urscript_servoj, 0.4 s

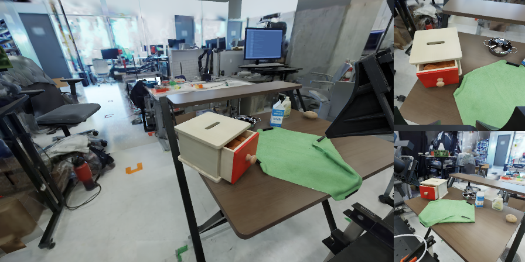R joints 18 95 59 2 0 1, 430 144 161, 78 26 -56, 31 -95 -1, 52. Camera 286 460 292, 84 -30 -45, -36 -93 -3
servoj([0.3221, 1.6613, 1.0313, 0.0277, 0.0011, 0.0170])
rq_move(76)

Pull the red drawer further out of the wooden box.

servoj([0.3744, 1.8780, 1.0595, 0.2282, -0.0215, -0.0029])
rq_move(75)
